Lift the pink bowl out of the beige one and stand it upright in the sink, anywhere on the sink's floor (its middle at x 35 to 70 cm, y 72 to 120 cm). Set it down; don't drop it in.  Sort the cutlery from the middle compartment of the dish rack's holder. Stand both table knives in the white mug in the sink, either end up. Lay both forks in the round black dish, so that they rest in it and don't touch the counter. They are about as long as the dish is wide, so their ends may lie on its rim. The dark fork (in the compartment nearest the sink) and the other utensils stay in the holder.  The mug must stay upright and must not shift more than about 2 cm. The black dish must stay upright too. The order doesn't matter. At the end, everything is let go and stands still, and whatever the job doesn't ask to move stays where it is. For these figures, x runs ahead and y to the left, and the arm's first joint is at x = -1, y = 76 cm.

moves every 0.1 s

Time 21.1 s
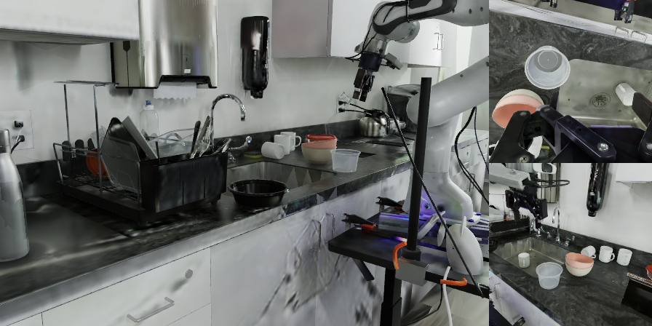C512 R605522630476597498449486415085e691461534

R494508511501494497494
R488516521503489494494
R483523532504484491490
R480527539504482490495
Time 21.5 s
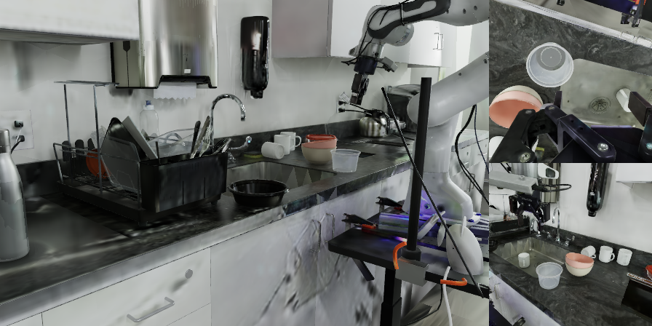C512 R602526634481598499457490410075e688457539

R479527544504480489490
R479526546504480488495
R480525547504480488490
R480525547505480488495
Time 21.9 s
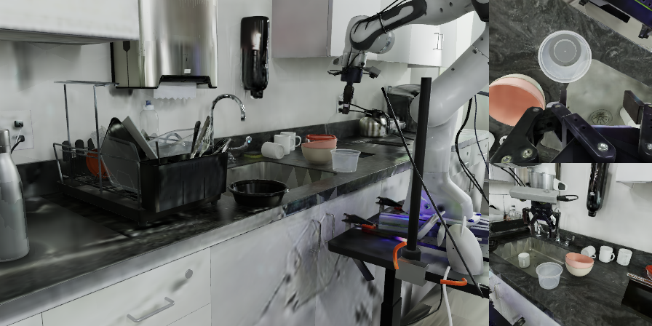C512 R596535644491600500474497403066e678447553

R480524548505480489489
R479524548505480489493
R480523546505480489489
R482521543505482490495
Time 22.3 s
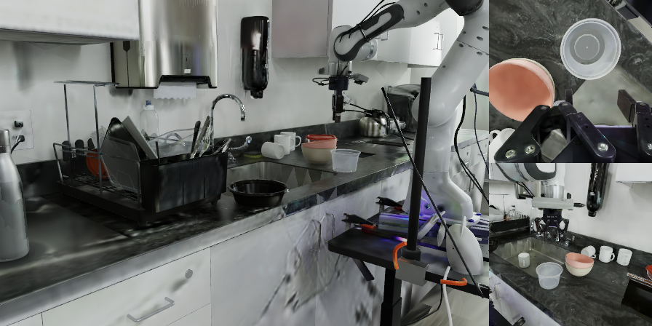C512 R591543654501600503493503400053e665442565

R485517537504485492500
R487513532504487493493
R490510528503489494493
R491507525503491495494
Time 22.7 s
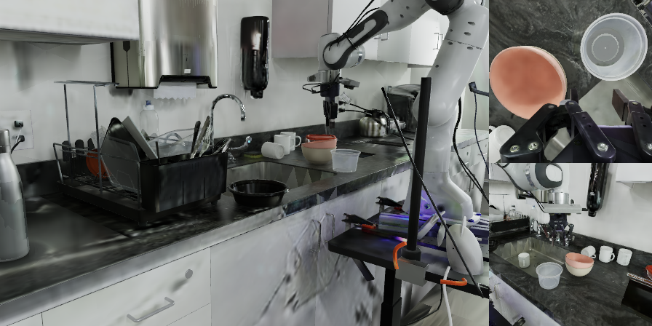C512 R587548661508600505505505400044e655440572

R492505522503492496500
R494503520503493497500
R495503518503493498500
R495502517503494498500
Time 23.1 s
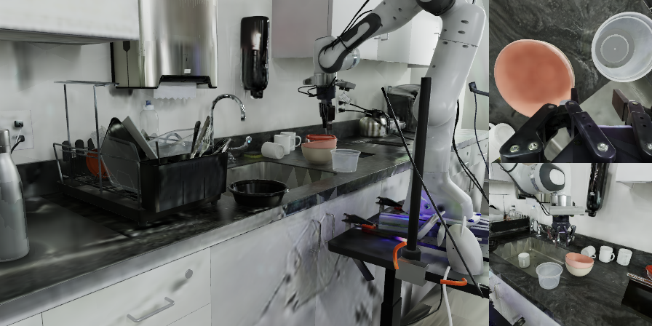C512 R585550665510599507511506401044e650440575

R495502516503494498500
R495502516503494498500
R496501513503496499500
R497499511502497499500
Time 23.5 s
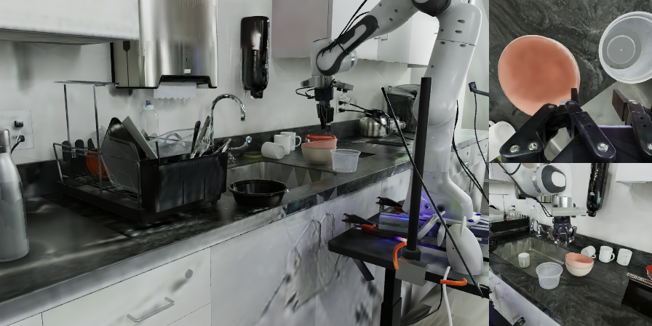C512 R584552667512599508514506401044e648440576

R498498510502498499500
R499497509
R499496508
R500497507
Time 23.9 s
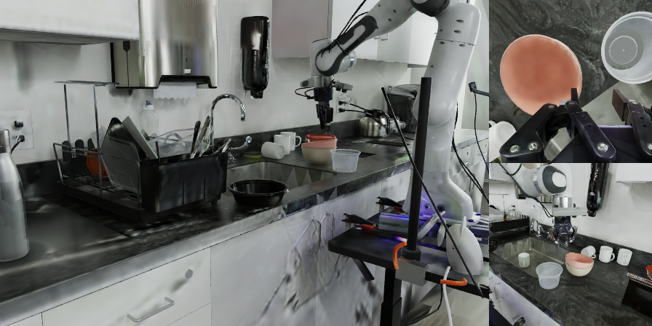C512 R584552668512599509515507401044e647440577

R500497506
R500498504
R499499502
R499500501
